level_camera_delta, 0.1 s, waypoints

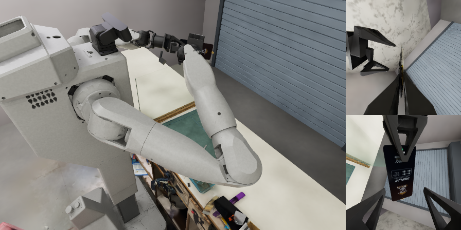R 107 456 926, 24 34 91, 16 -94 31, 88. L 52 470 988, 96 6 -27, 17 62 76, 7. Camera 1214, 0 68 73, 100 0 0

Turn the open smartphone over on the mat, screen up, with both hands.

R501498500501500500502 L501505499511501498493
